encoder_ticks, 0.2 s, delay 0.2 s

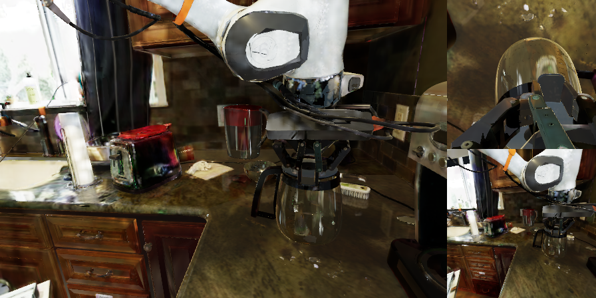R joints 13 8 -28 -115 22 132 -67, -117 -613 171, 16 -22 -96, 79 61 0, 27. Camera -407 -235 371, 82 -51 -28, -54 -84 -6
2195,2138,1724,734,2294,3553,1290,27

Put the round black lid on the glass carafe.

2184,2142,1730,732,2300,3558,1279,0
